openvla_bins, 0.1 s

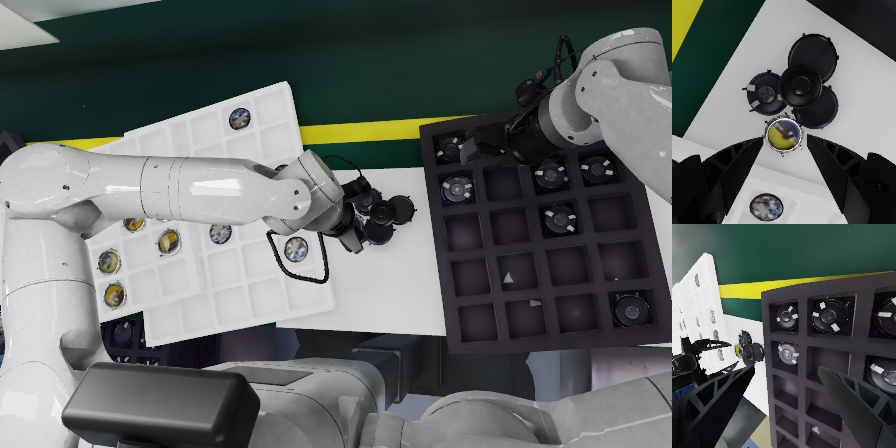R 239 -93 740, -30 19 93, 95 1 30, 75. L 21 1 866, 27 16 95, 56 78 -29, 64. Camera 865, -27 -16 -95

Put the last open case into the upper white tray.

128 128 128 128 128 128 216 129 128 131 129 129 127 178
